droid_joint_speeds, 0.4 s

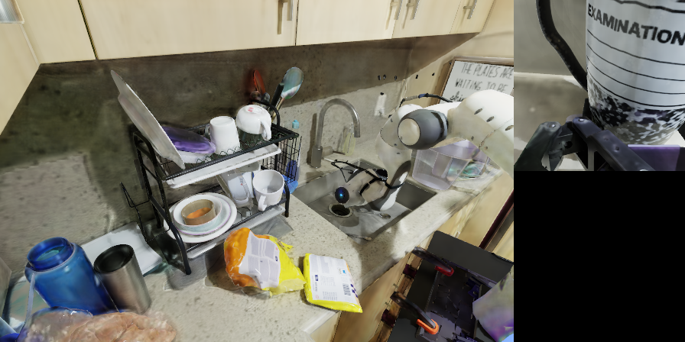R joints -31 69 -4 -88 -97 124 -27, 440 -522 -107, -20 -89 -41, -98 20 5, 74. Camera 225 609 630, 57 -64 -51, -75 -66 -1

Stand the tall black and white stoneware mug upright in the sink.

[0.04, 0.11, -0.03, 0.11, 0.01, -0.13, 0.03, 0.62]
